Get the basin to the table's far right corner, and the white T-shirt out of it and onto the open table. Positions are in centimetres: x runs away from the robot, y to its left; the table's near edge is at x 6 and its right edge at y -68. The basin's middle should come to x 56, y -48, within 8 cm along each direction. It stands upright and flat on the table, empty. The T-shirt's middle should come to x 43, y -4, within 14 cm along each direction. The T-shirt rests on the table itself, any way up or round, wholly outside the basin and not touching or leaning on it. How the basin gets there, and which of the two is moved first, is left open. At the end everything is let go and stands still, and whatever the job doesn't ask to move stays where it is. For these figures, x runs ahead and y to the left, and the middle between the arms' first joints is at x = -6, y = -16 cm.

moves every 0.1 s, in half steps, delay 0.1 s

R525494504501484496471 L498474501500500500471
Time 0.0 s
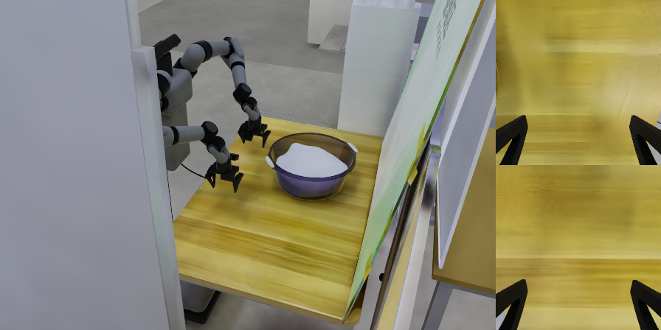C534 R477780614499600501594501466089e410691579 L506780698496600501405496532089e477691767

R548490510502466493471 L494450500501500502471
R568486512501456491483 L505414496500500500483
R574482511502454489500 L512396491
R578480514502452489500e532494506 L549418478499488498500e509454473
R575482513501452491500e536498506 L580452462499476498500e544484450
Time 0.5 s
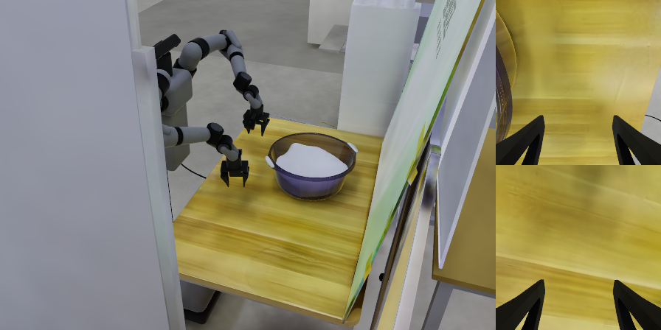C534 R490777617506600505600494496059e413692579 L509764698496600501405496531059e476684767

R578480514500450489500 L608480452501472497500
R574482518502450489500 L602492442500476500500
R571486515503452490500 L598502443500476500500
R571488515501452491500 L598502443500476500500
R572488516500450489500 L601502444500476500500
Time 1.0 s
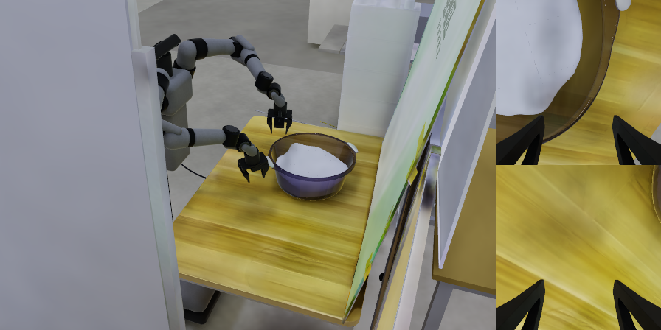C534 R509771619514598512591483537059e423694581 L536759688499600500400499506059e488687751

R571488519501450491500 L600502442500476500500
R571490519501452491500 L596502442500476500500
R571488521501452491500 L590498442500478500500
R563492522501456491500 L567496450500484500500
R556492520501460491500 L548498457500490500500
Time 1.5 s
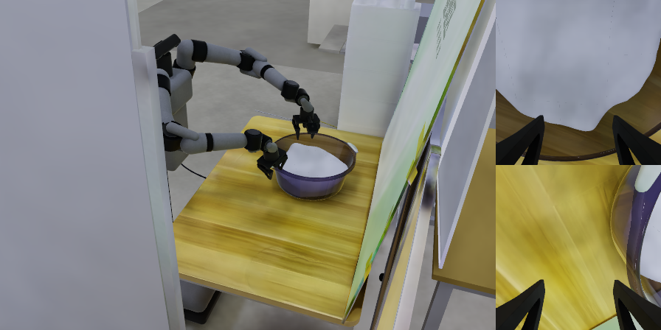C534 R528767622517596520566474570059e436701585 L562760678500600500402500482059e498693729

R531498514501476496500 L520500472
R510502511500492500500 L502500482
R499504504 L495498493
R498506501 L496498495
R499504503 L496498495
R499504503 L496498495
hold
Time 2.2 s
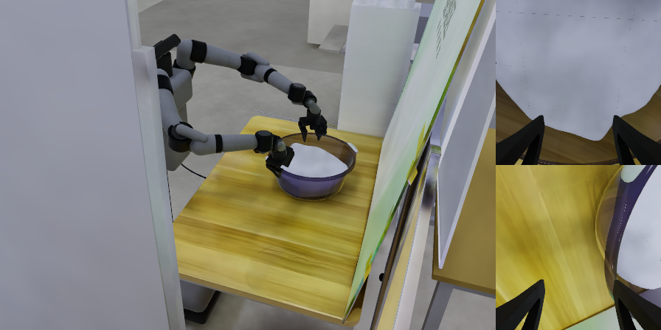C534 R534766624517596524556471578059e444704589 L567759674499600500402499478059e499694721

hold
hold
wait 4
L499528498
L499554498
L497586499
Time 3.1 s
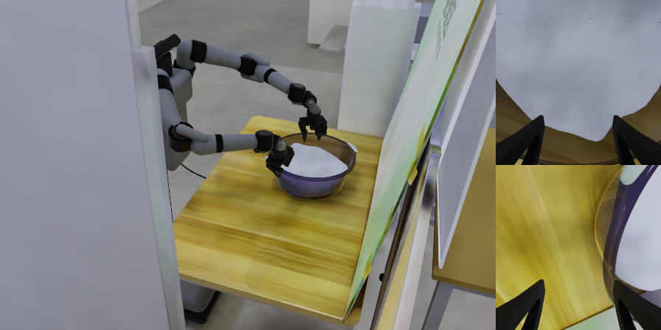C534 R534766624517596523555471578059e444704589 L567761674500600500402500479059e499695720

L498600501
L501590502
L500578506
L501556504
L501542504
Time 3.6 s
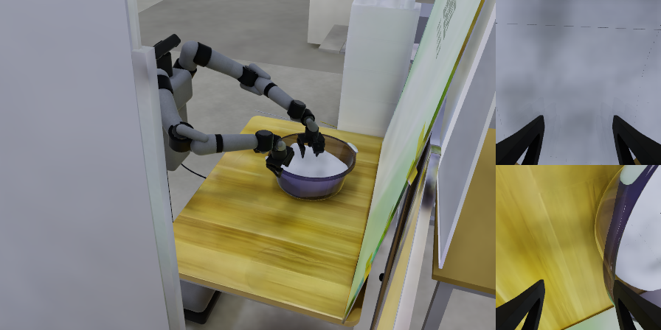C534 R534766624517596523555471578059e444704589 L566780673499600500402499480059e500706718

L501536504
L501536504
L501528504
L500520506
L496516508
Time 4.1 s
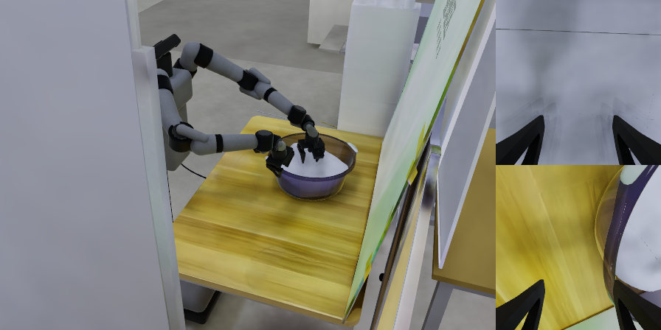C534 R534766624517596523555471578059e444704589 L567785672500600500402500480059e500709716

L496516508
L496516508
L496516508
L496512508
L496512508
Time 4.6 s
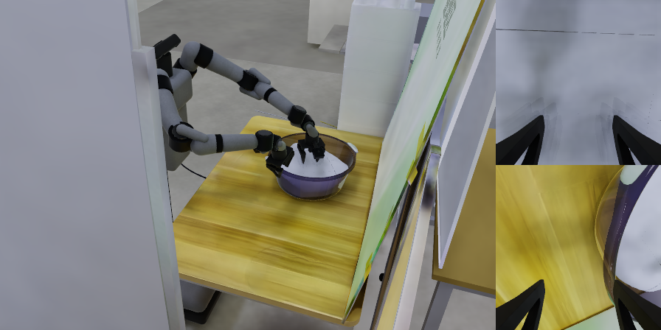C534 R534766624517596523555471578059e444704589 L567786672500600500402500479059e500709716

L498512507
L498512505
L496512506
L496512508
L496512508
L496512508
L496512506
L496512506
L496512506500500500460
L496512506500500500460
L497512510501498502460
L495512508501498504474
L493510505501498504487
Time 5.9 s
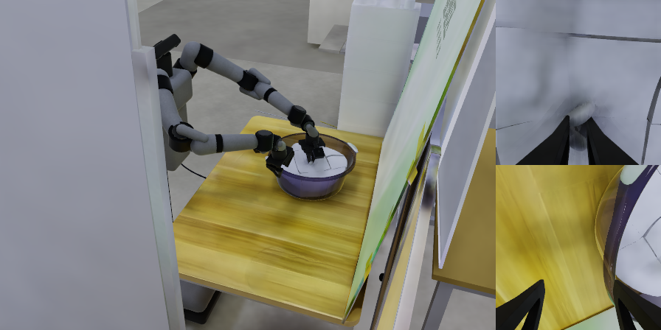C534 R534766624517596523555471578059e444704589 L568786672502600500402502480014e500710717

L496508506501498502488
L496506506501498502488
L496506501
L496506499
L496504501
L497504503
L496504501
L496504499
L496504501
L496504501
L497504499
L497504499
L497504503
L497504503
L496504501
L496504499
L496484501
L497462499
L499442503
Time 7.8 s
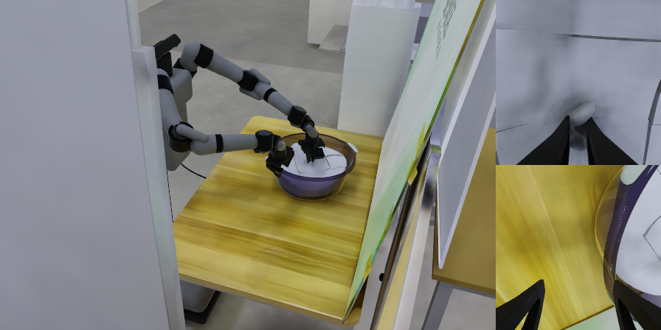C534 R534766624517596523555471578059e444704589 L567786673500600500402500479014e500709717

L508424499
L516398496
L518382498
L521372499498502494490
L522368501497502492490
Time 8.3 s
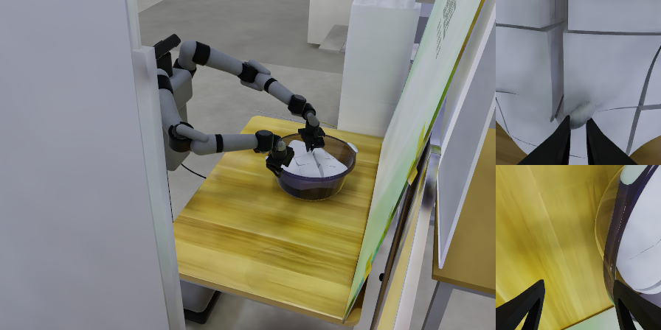C534 R534766624517596523555471578059e444704589 L566771675497600501402497479013e500700720

L517370500499502492490
L514372497500502494490
L513366495496502489490
L514360497495500485490
R514506521 L514358503495500481490e472416512
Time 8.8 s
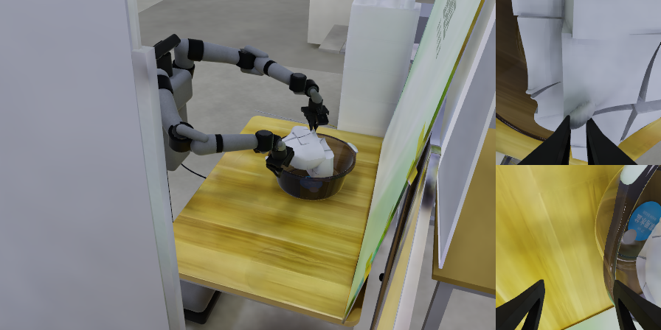C534 R534766624517596523555471578059e445705589 L568745676499600500402499479013e497685721

R529512538 L509352495494502477490e467414508
R538524557 L511348494493500475490
R540538562 L512348498493500475490
R529556545 L507376495493502479490
R520564533 L501400491495502485490
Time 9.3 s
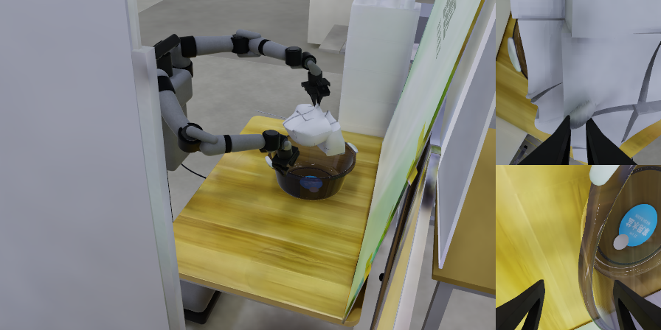C534 R540773633516596522554473579059e451709595 L570717677513599496403512478013e492671724

R513556519 L499440492497502491490e478464493
R510544516 L499462492497502492490e481470490
R509518512 L502470493499502492490
R505504507 L501472491500502494490
R503496503 L502472489500502494490
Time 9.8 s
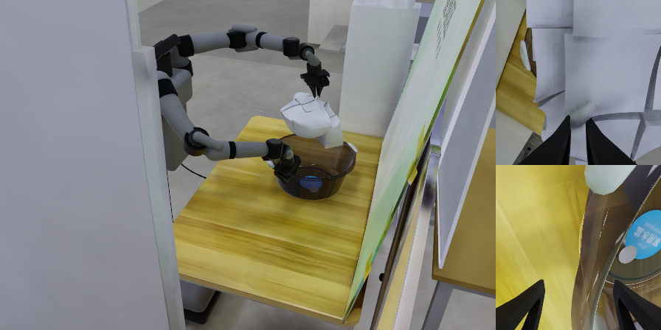C534 R542784637515596522555473579059e455716600 L569711677515599494403514478013e489665724

R503496501 L501472491500502494490
R504496501 L500480494
R504498501 L501488497
L499496498
hold
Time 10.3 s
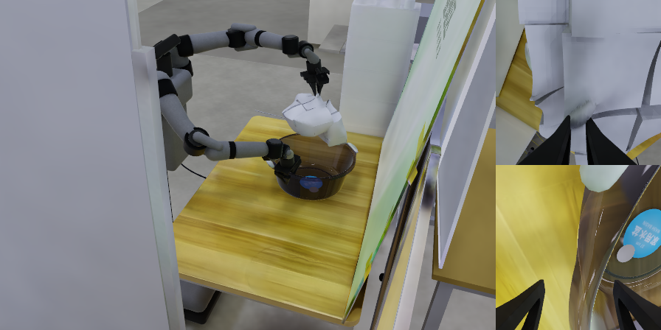C534 R542784637516596523555472579059e455716600 L569708676517598494404516478013e488664723

hold
hold
hold
hold
hold
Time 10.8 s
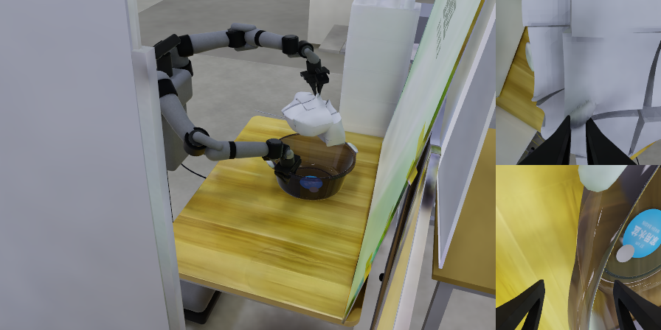C534 R543784637516596523555472579059e455716600 L569708676518598494404516478012e488664723

R500500500500500500460
R500500500500500500460
R500500500500500500460
R500500500500500500475
R498500501500500500488
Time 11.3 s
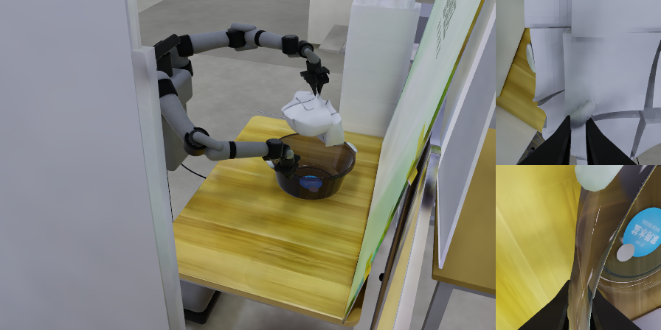C534 R543784637516596523555472579013e455716600 L569708676518598494404516478012e488664723

R498500501500500500488
R500500500500500500488
hold
hold
hold
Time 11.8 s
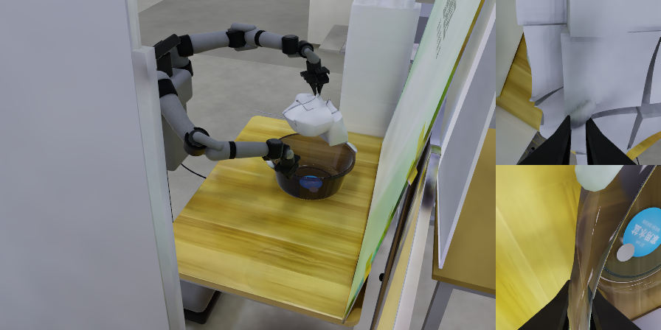C534 R543784637516596523555472579013e454716599 L569708676518598494404516478012e488664723

hold
R487488477500506500490
R475476456500512500490
R461472421501520502490
R455472399500526500490
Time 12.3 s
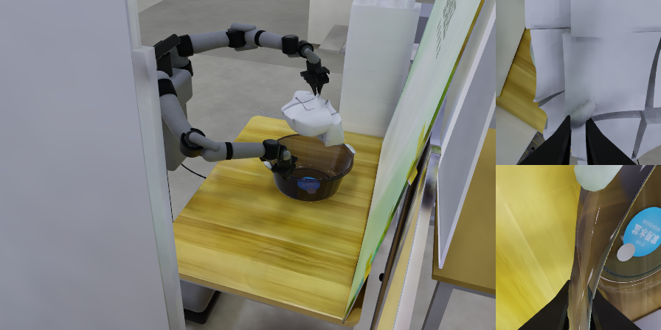C534 R538783632516596522558473577013e450714595 L569708676518598494404516478012e488664723

R451476388501530497490
R447482389503530497490
R446484392504530499490 Le491488493
R447486394504530499490 Le490488491
R447486394503530497490 L502496499
